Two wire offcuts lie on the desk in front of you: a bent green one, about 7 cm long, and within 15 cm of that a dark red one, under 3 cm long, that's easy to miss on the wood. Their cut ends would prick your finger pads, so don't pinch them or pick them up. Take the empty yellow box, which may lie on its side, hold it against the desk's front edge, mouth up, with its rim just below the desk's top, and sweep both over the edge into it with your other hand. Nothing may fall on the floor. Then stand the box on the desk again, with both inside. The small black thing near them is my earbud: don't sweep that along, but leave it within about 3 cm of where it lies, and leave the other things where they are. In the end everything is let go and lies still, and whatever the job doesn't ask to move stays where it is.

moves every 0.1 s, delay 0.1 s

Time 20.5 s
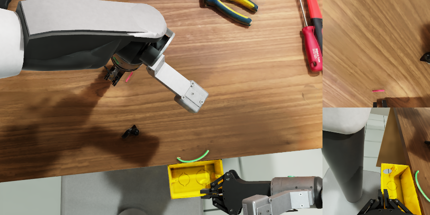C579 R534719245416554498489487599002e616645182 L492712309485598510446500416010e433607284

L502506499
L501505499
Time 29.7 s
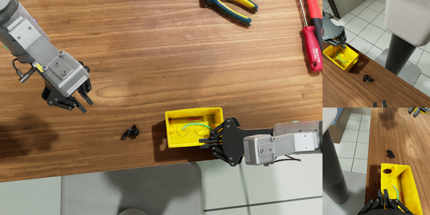C579 R532706270416554500491486599002e627631212 L480689285546577455430500429010e395607263

R500502497
R501502497
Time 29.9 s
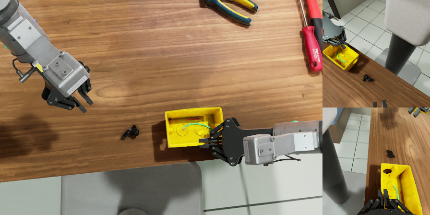C579 R532706270416554500490486599002e627631213 L480689285546577455430500429010e395607263

R501502497
R500501497
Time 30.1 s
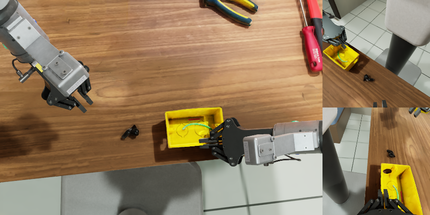C579 R532706270416554499490486599002e627631213 L480689285546577455430500428010e395606263

R500501498
hold
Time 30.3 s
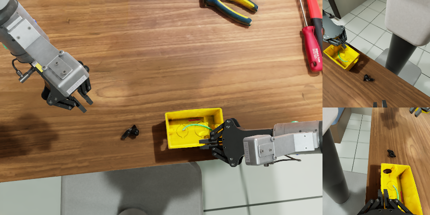C579 R532706270416554499490486599002e627631213 L480689285546577455430500428010e395606263

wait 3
R500500499499500500516
R500500499499500500516
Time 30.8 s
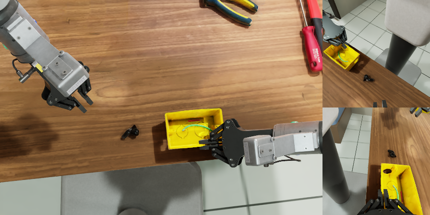C579 R532706269416554499490487599003e627631213 L480689285546577455430500428010e395606263

R500501500500500500512
hold
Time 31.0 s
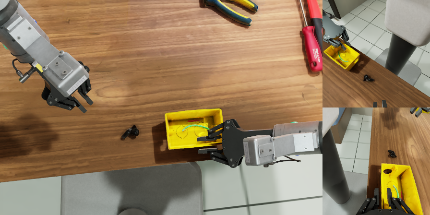C579 R532706269416554498490487599016e627631213 L480689285546577455430500428010e395606263

hold
hold
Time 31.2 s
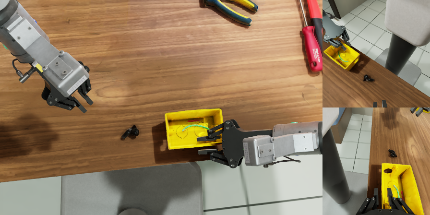C579 R532706269416554498490487599017e627631212 L480689285546577455430500428010e395606263

hold
R508486502
R516473502
R523465506
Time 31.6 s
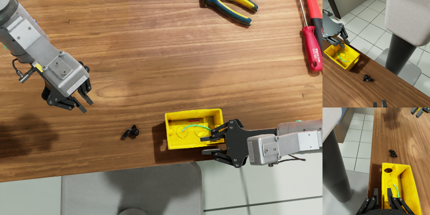C579 R535703269416555497488488599017e626634208 L480689285546577455430500428010e395606263

R528462505
R518477504
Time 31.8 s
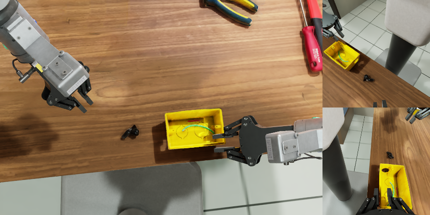C579 R540695269416554497489488599017e624638201 L480689285546577455430500428010e395606263

R505494503
hold
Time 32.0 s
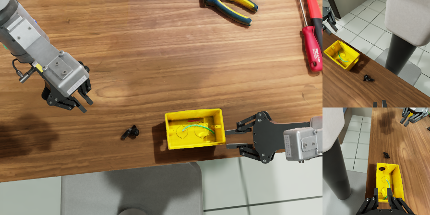C579 R543692271416554499490486599017e623640197 L480689285546577455430500428010e395606263

hold
hold
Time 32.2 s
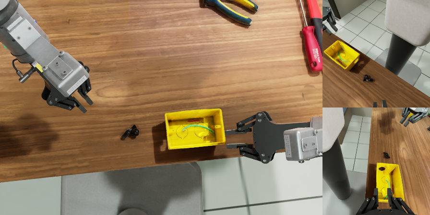C579 R543692271416554499490486599017e623640197 L480689285546577455430500428010e395606263

hold
hold
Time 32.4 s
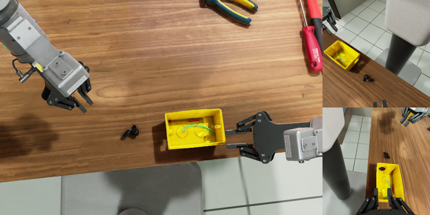C579 R543692271416554499490487599017e623640197 L480689285546577455430500428010e395606263

hold
hold
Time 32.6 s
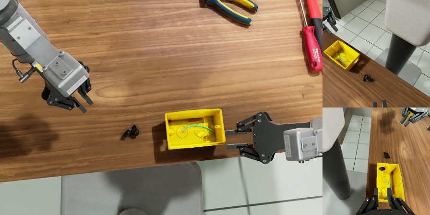C579 R543692270416554499490487599017e623640197 L480689285546577455430500428010e395606263

hold
hold
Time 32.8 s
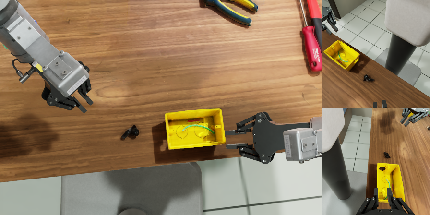C579 R543692270416554499490487599017e623640197 L480689285546577455430500428010e395606263

hold
hold
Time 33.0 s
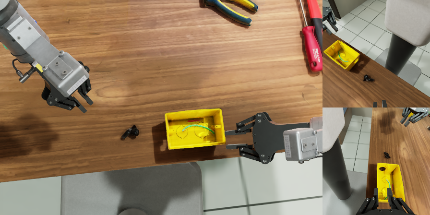C579 R543692270416554499490487599017e623640197 L480689285546577455430500428010e395606263

hold
hold
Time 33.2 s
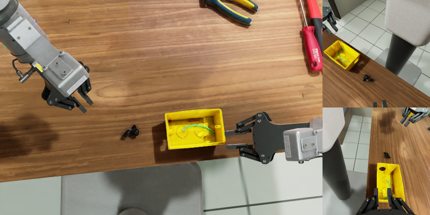C579 R543692270416554499490487599017e623640197 L480689285546577455430500428010e395606263

done
